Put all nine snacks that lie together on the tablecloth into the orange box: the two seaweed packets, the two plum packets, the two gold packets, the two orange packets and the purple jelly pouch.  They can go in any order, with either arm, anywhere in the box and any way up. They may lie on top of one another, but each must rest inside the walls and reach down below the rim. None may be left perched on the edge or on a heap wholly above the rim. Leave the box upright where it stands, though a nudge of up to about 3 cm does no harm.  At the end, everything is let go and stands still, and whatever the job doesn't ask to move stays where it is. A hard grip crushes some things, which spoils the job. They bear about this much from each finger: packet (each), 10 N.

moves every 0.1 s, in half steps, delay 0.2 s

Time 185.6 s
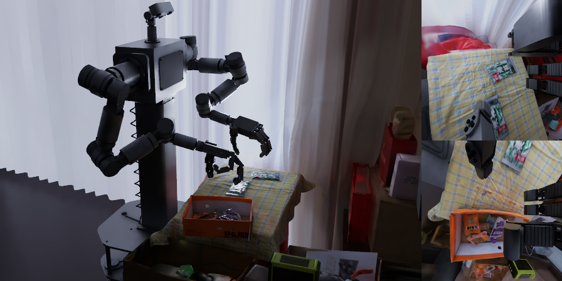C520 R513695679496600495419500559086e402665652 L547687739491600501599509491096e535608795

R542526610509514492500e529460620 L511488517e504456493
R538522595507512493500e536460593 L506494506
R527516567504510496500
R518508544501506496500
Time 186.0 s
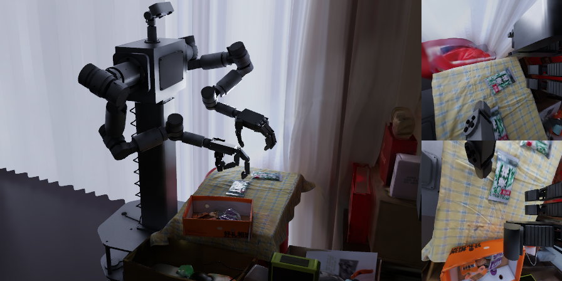C520 R520700700501600503425499566087e407660672 L549684742490600502599510490096e538600798

R508502520 Le494488486
R503500503 Le494488486
hold
hold
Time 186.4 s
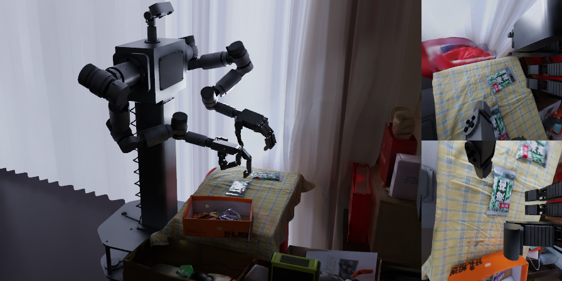C520 R522702705503600503427500568087e412657678 L548684742490599502599510489096e538599797

hold
hold
R510512499
R518524499499496501500
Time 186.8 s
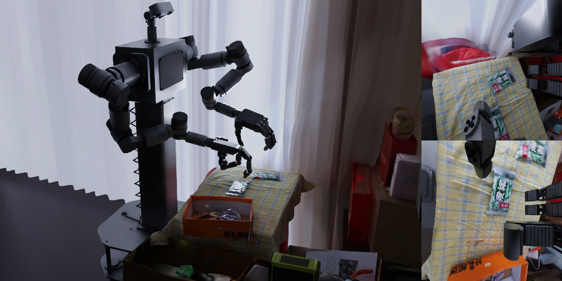C520 R522702705503600503427500568087e414657678 L548684742490599502599510489096e538599796

R525542497499494501500
R530558496500494500500
R520552494
R510538496
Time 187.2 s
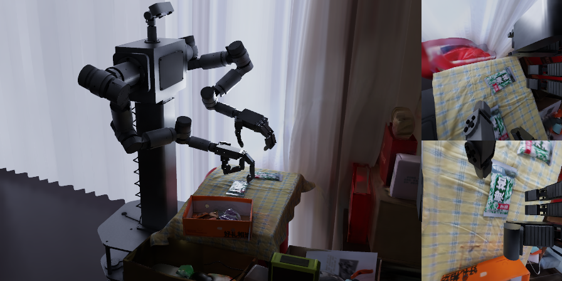C520 R527712704502600503425499566087e418657676 L548684742490599502599510489096e538599796

R503518500
hold
hold
hold
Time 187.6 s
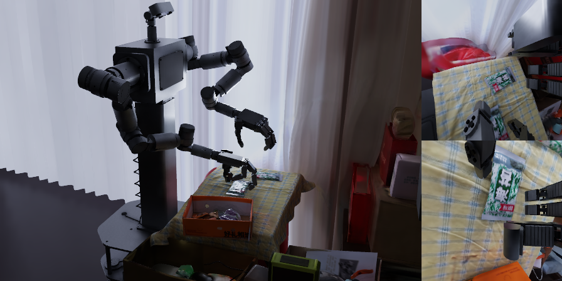C520 R528716704502600503424499566087e422656675 L548684742490599502599510489096e538599796

hold
R501508499500500503500
R503518497501500507500
R503518500
R501512501
R500508500e513502487
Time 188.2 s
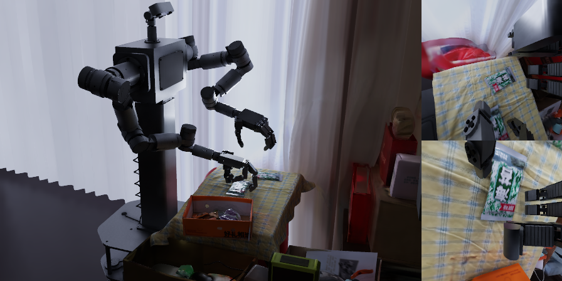C520 R528718704499600503424497565087e424656674 L548684742490599502599510489096e538599796

R500508500e513502487
R500506500500500500495
R500502503499500499495
R499502504500500497492
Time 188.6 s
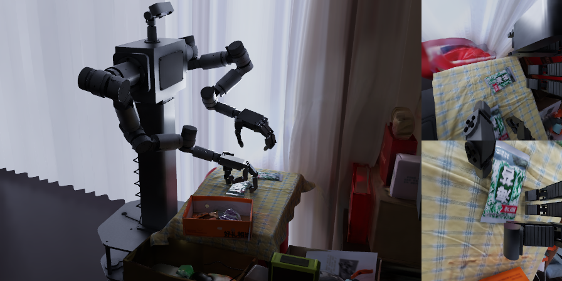C520 R528719704499600504424497565086e426656674 L548684742490599502599510489096e538599796

R499504504501500499494
hold
hold
hold
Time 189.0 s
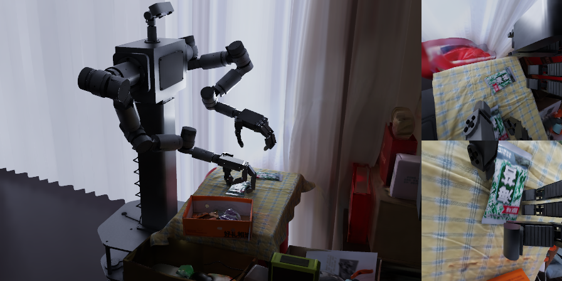C520 R528720705500600504424498566072e427655674 L548684742490599502599510489096e538599796

hold
R500502500
R499504501
R497504503503500500495
R497504503504500499495
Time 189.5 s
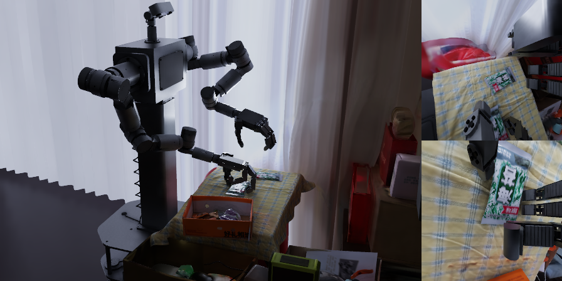C520 R528720705500600503424498566072e427655674 L548684742490599502599510489096e538599796

R499502504504500499494
R497504503
hold
hold
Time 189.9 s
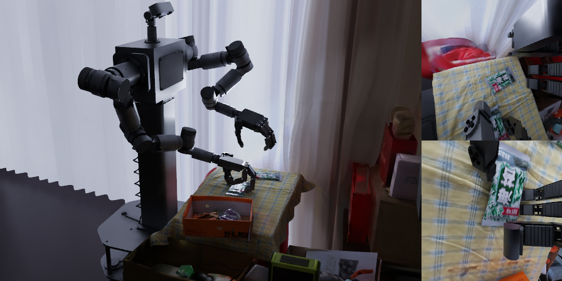C520 R528720705501600506425497566063e427655673 L548684742490599502599510489096e538599796

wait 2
R499500499500500497500
R499502499499500496500
R500502500
R500498500
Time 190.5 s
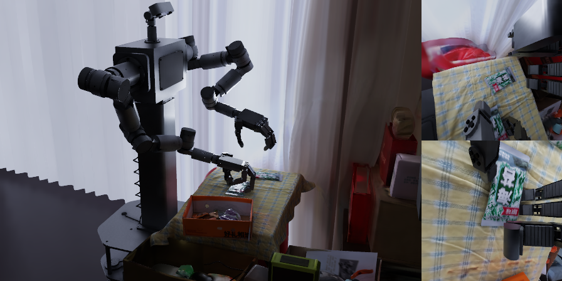C520 R528721706503600506425498566063e427655673 L548684742490599502599510489096e538599796

R500494500
R500492500
R500490500
R500488500
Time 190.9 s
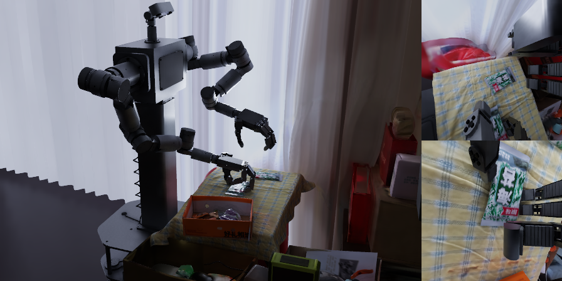C520 R528720705502600506425498566063e426656673 L548684742490599502599510489096e538599796

R500492500
hold
hold
hold
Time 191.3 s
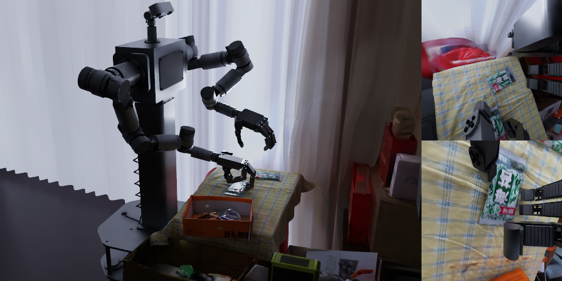C520 R528718706502600506425498566063e425656673 L548684742490599502599510489096e538599796

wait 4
R493498493499502499515
R486494486496504499515
R487500482496502501513
R494506480496500504508
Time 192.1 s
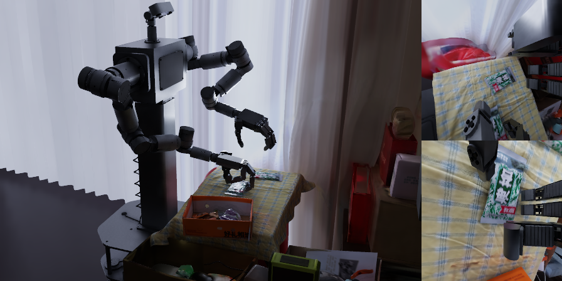C520 R526718704503600504425499567075e424657673 L548684742490599502599510489096e538599796

R499510487497500503505
R499512496
R500508500500500500496
R501504501500500500495
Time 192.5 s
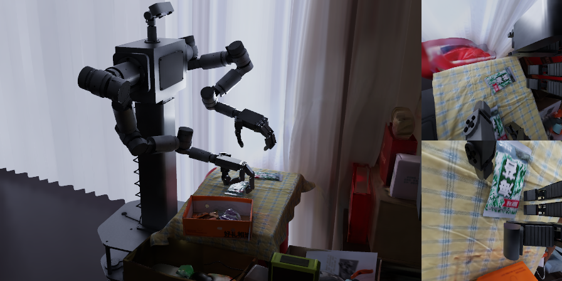C520 R525720702501600503425499567082e422658672 L548684742490599502599510489096e538599796

R500502503501500499492
R500502503
R500504503501500499493
R499504504501500499495
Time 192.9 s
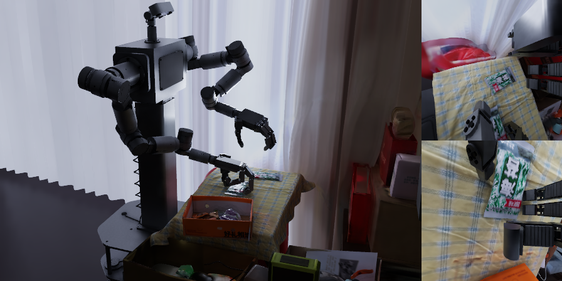C520 R525721702502600503425500567070e423657672 L548684742490599502599510489096e538599796

R497504503503500500495
R497504503504500499500
R497502503
hold
